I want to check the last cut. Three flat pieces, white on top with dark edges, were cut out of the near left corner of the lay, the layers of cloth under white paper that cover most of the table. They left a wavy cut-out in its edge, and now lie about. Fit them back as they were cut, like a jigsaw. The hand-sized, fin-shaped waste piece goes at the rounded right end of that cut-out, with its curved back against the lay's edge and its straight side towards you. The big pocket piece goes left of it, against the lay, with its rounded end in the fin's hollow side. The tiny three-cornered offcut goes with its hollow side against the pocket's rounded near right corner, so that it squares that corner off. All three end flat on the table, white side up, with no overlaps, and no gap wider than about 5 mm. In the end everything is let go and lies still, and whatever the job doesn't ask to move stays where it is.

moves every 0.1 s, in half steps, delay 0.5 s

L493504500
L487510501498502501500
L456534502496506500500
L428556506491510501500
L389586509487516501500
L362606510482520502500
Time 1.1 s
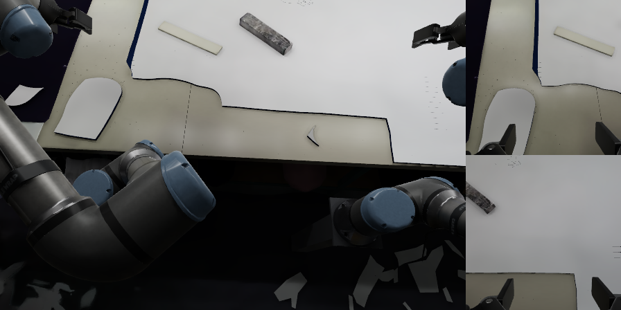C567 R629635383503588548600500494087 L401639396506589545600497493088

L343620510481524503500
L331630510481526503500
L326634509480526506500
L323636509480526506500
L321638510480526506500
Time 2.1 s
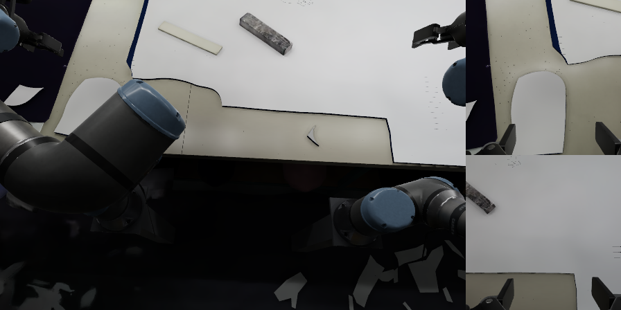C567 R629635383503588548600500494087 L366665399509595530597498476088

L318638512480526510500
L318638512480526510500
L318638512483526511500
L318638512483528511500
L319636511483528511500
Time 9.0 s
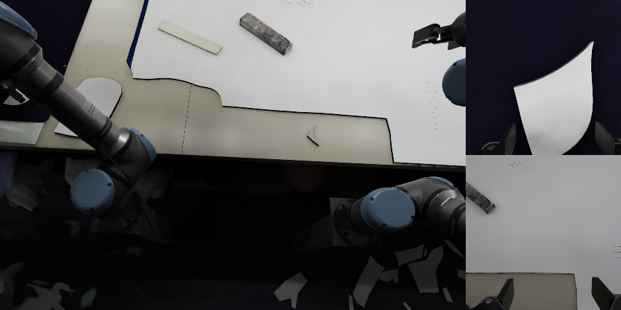C567 R629635383503588548600500494087 L293736411499600500579500439087

L502508499499500498494
L502506499
L502504499
L502504499
hold
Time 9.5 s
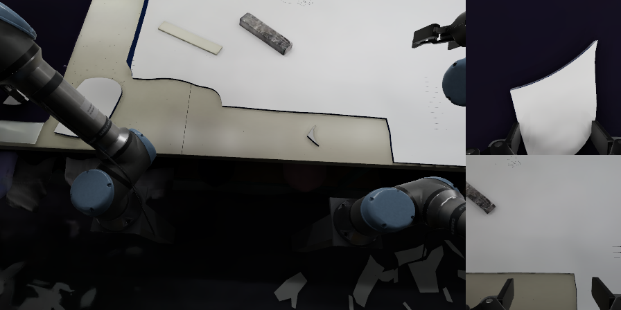C567 R629635383503588548600500494087 L293739411499600500579501439074

hold
hold
hold
hold
hold
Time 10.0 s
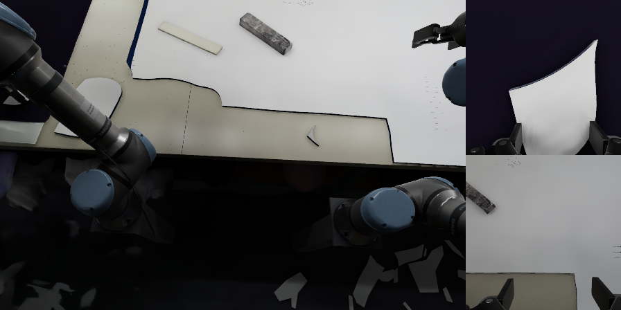C567 R629635383503588548600500494087 L293739411499600500579500439074

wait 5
L502498499
L502492499
L502490499
L502486499
L502486499
L500488500
L498488501
L497490502
L497490502
L497492502
L497492502
L498494501
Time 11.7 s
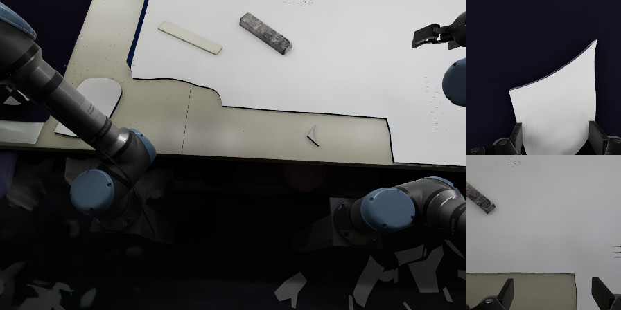C567 R629635383503588548600500494087 L294739410500600499579499439074

L498496501
hold
hold
hold
hold
L502492499
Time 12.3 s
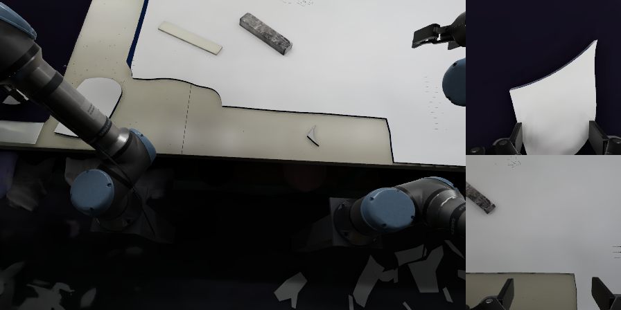C567 R629635383503588548600500494087 L293738411500600499579500439074

L502480499
L509470499500498500500
L517464501500494500500
L557470500500484500500
L594480499500472500500
L642490495500458500500
L675496495500448500500
L698498495500442500500
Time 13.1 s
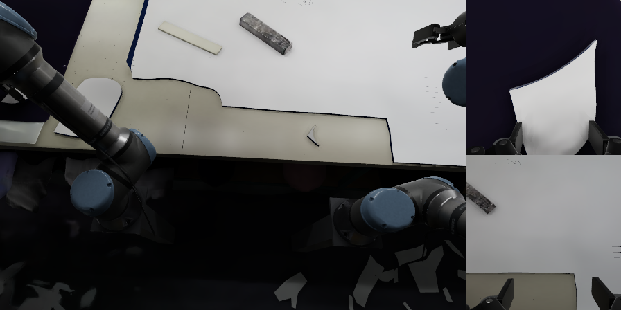C567 R629635383503588548600500494087 L294735411500600499580500439074

L714500494500438500500
L720502492500436500500
L723502493500434500500
L725502492500434500500
L725502492500434500500
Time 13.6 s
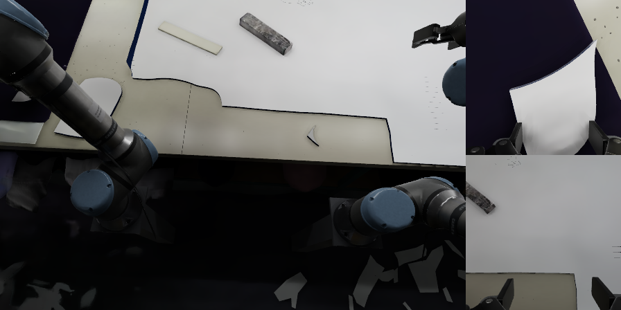C567 R629635383503588548600500494087 L312732411500600499589500455074

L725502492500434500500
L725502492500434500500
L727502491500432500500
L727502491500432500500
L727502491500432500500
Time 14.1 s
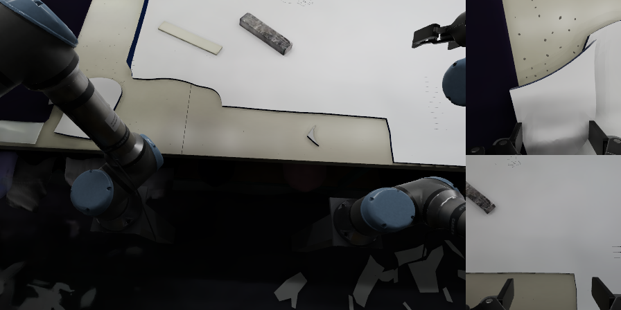C567 R629635383503588548600500494087 L345732410500600499599500488074

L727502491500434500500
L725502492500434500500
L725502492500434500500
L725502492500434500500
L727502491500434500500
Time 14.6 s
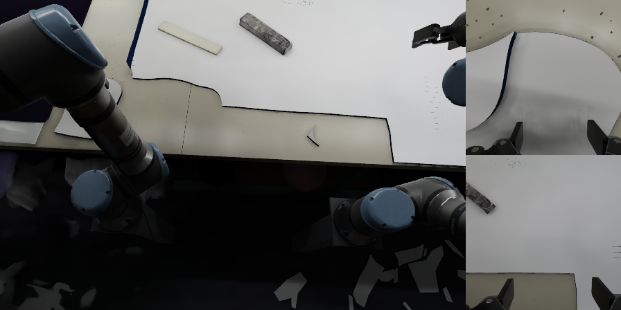C567 R629635383503588548600500494087 L378732410500600500597500522074

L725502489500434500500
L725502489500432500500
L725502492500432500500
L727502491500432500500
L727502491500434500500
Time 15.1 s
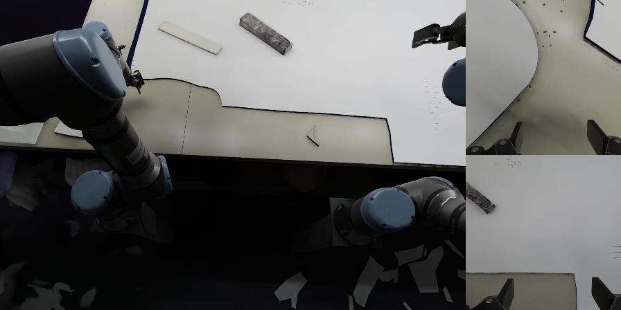C567 R629635383503588548600500494087 L412732409500600500584500554074

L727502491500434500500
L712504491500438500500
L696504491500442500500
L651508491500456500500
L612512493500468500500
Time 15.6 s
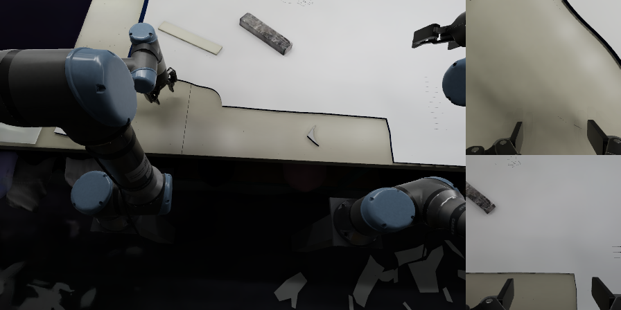C567 R629635383503588548600500494087 L446732408500600500560500580074

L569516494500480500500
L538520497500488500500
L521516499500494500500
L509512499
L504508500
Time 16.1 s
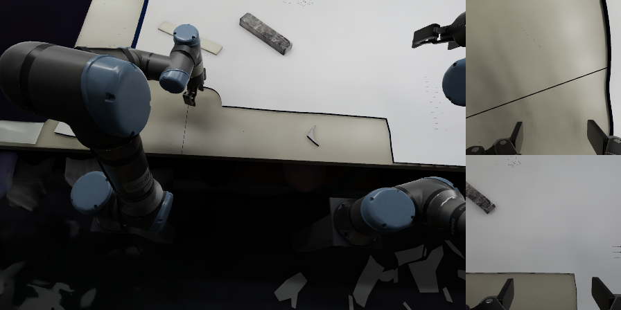C567 R629635383503588548600500494087 L474732408500600501535499594074

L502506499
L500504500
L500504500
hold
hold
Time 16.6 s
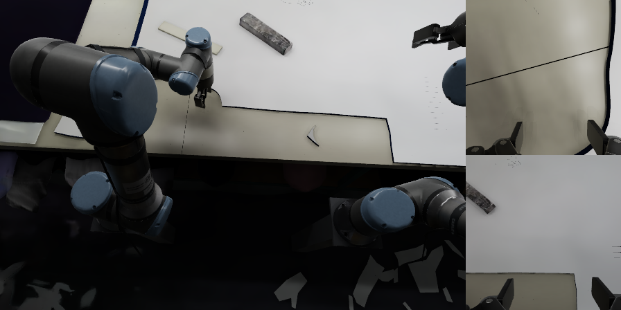C567 R629635383503588548600500494087 L479734407500600501530499595074

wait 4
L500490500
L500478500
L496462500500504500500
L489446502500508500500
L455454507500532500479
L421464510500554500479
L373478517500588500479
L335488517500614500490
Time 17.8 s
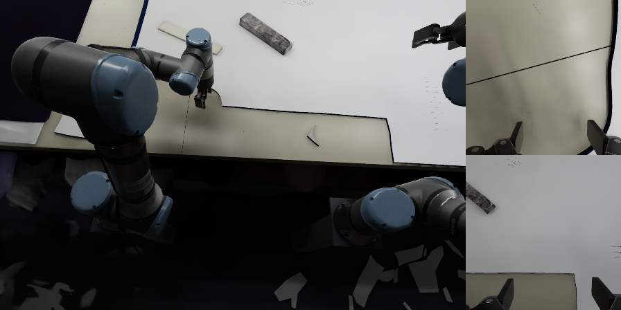C567 R629635383503588548600500494087 L479734407500600500530500595074

L307494521500634500490
L292496523500646500500
L280498524500654500500
L270498526500662500500
L258498526500670500500
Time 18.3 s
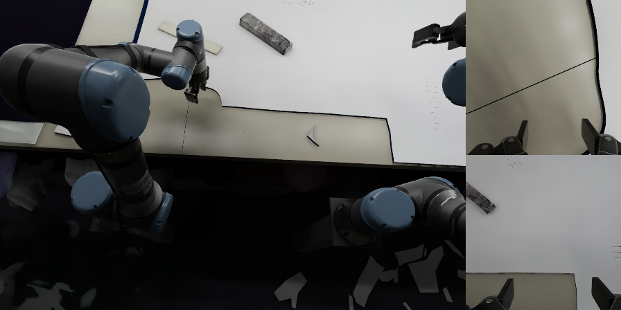C567 R629635383503588548600500494087 L468728409500600500554500584052

L245498527500678500500
L233498528500686500500
L221498528500696500500
L210498528500704500500
L198498529500712500500
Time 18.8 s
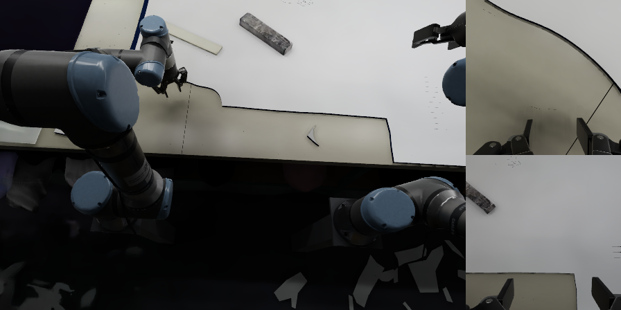C567 R629635383503588548600500494087 L442728412500600500594500535052

L188498531500720500500
L174498532500726500500
L163500532500734500500
L153500532500742500500
L141500532500748500500
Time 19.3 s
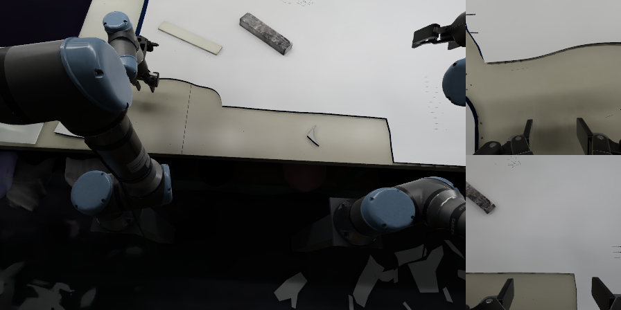C567 R629635383503588548600500494087 L416728415500600500596500472052

L131500531500756500500
L130500529500756500500
L130500529500756500500
L160500525500734500500
L193500520500712500500
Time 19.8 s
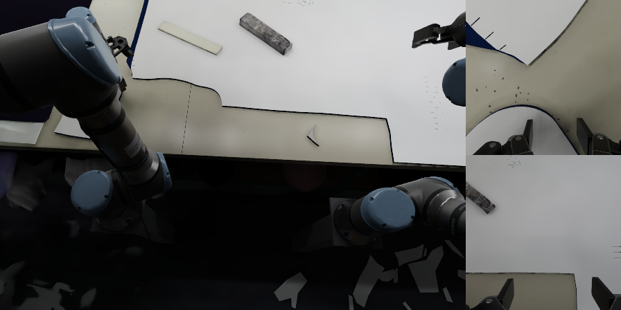C567 R629635383503588548600500494087 L389728419500600500558500418052

L239500515500680500500
L285502509500648500500
L331502503500614500500
L380502501500582500500
L425500498500550500500
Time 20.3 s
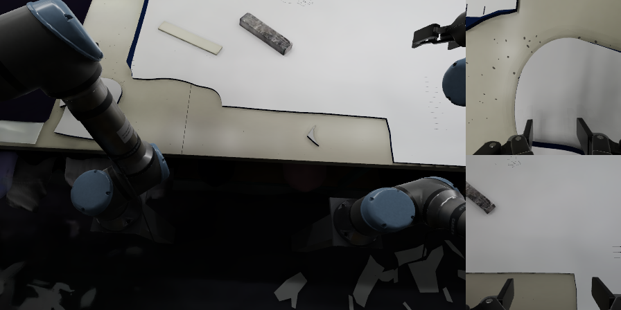C567 R629635383503588548600500494087 L361728423500600500492500400052

L460500500500526500500
L480500498500512500500
L490500499
L494500499
hold
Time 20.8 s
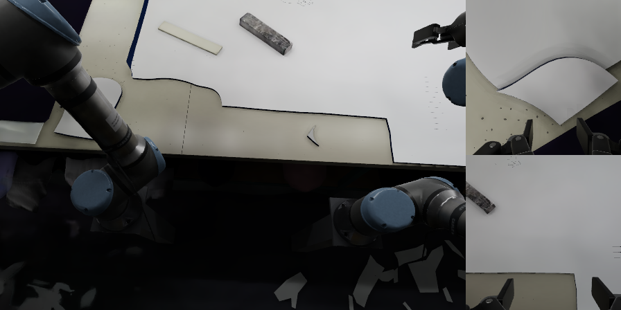C567 R629635383503588548600500494087 L336728424500600500438500421052

hold
hold
hold
hold
L503506498500496500518
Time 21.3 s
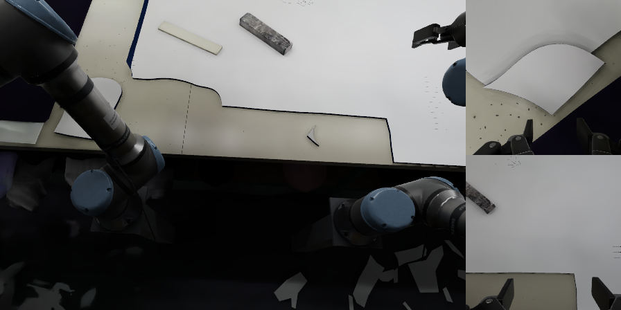C567 R629635383503588548600500494087 L334728424500600500434500425052

L507512496500492500518
L512530490500482500518
L518548484500474500518
L516554485500474500507
L515552486500478500500
L511548491500486500500
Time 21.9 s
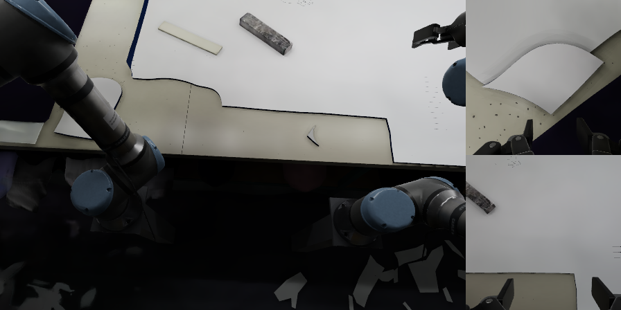C567 R629635383503588548600500494087 L334728424500600500435500424052

L506544494500492500500
L507534496
L508526495
L512516492
L517510489
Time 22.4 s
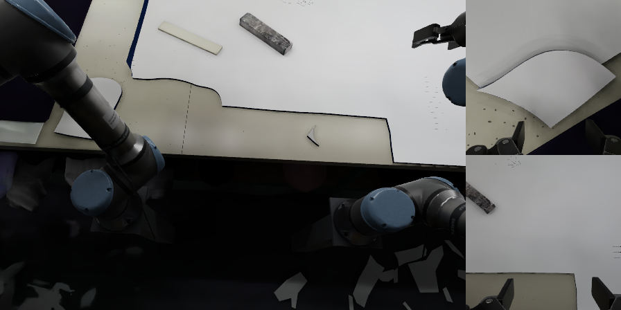C567 R629635383503588548600500494087 L335735422500600500444500417070

L517502489
L517496489
L515490493
L511488495
L508490497
